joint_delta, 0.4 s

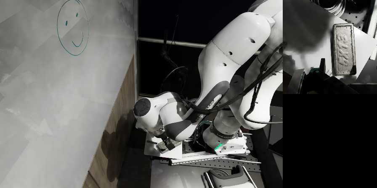R joints 14 -7 7 -155 -4 126 -10, 279 92 154, -34 -19 -92, -54 84 2, 88. Camera 343 506 936, 10 -66 -75, -99 -16 0

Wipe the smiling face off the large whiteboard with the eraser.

R502522503514489507494500
